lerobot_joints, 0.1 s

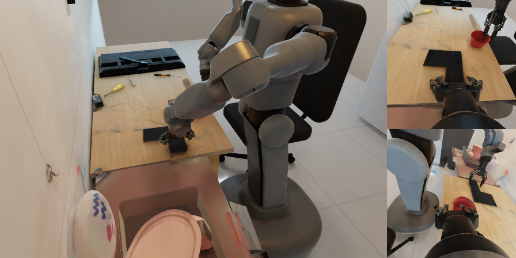R joints -148 21 70 122 7 21 -29, 195 -228 43, 24 69 -69, 96 -4 29, 47. L joints 143 60 -75 -99 -71 12 20, 383 -31 14, -7 -56 -83, -100 3 6, 98. Camera 562 909 754, -21 -79 -57, -97 26 0
{"right_j1.pos": -148.4, "right_j2.pos": 20.9, "right_j3.pos": 69.8, "right_j4.pos": 122.0, "right_j5.pos": 6.6, "right_j6.pos": 20.6, "right_j7.pos": -29.0, "right_grip.pos": 45, "left_j1.pos": 143.3, "left_j2.pos": 60.5, "left_j3.pos": -75.1, "left_j4.pos": -98.8, "left_j5.pos": -70.7, "left_j6.pos": 11.6, "left_j7.pos": 19.8, "left_grip.pos": 95}

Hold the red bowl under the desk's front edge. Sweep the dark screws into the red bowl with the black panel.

{"right_j1.pos": -150.0, "right_j2.pos": 26.6, "right_j3.pos": 77.0, "right_j4.pos": 124.9, "right_j5.pos": 9.4, "right_j6.pos": 21.1, "right_j7.pos": -36.5, "right_grip.pos": 74, "left_j1.pos": 140.0, "left_j2.pos": 59.2, "left_j3.pos": -75.7, "left_j4.pos": -101.3, "left_j5.pos": -72.0, "left_j6.pos": 13.5, "left_j7.pos": 20.9, "left_grip.pos": 100}
